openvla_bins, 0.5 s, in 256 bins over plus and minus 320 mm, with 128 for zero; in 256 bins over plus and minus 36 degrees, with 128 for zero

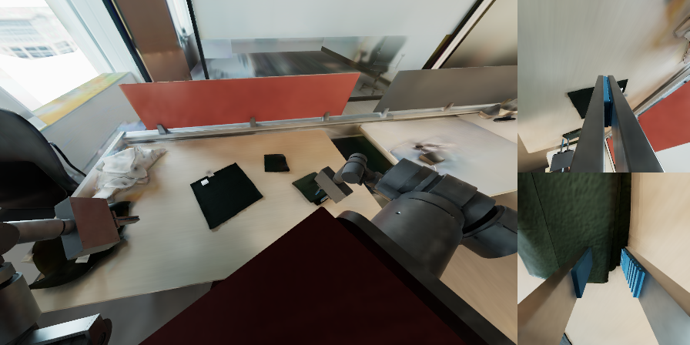R 317 121 744, -7 54 84, 50 74 -44, 33. L -439 166 506, 12 21 97, -55 -80 24, 0. Base. Head -34 50. Camera 694, 0 -64 -77

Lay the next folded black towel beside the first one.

128 130 131 128 128 128 118 128 128 128 128 128 128 0 128 128 128 128 128
